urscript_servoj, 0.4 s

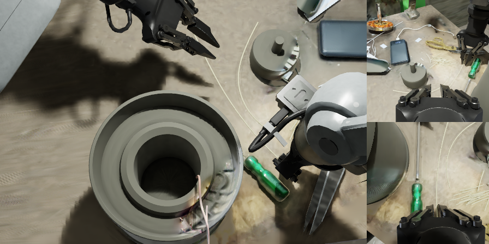R joints 91 61 -144 136 142 -23 13, 291 -215 13, 9 5 -99, 50 -87 0, 12. L joints -19 -77 47 -61 -31 11 83, 468 -141 116, -41 -62 -67, -84 55 0, 20. Camera 132 -2 871, 30 -8 -95, -27 -96 0
servoj([1.5830, 1.0650, -2.5202, 2.3764, 2.4748, -0.4014, 0.2343]) # right
rq_move(220) # right
servoj([-0.3268, -1.3485, 0.8150, -1.0567, -0.5329, 0.1919, 1.4551]) # left
rq_move(197) # left

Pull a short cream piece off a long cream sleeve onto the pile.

servoj([1.5691, 1.0788, -2.5264, 2.3703, 2.4744, -0.3841, 0.2279]) # right
rq_move(222) # right
rq_move(199) # left
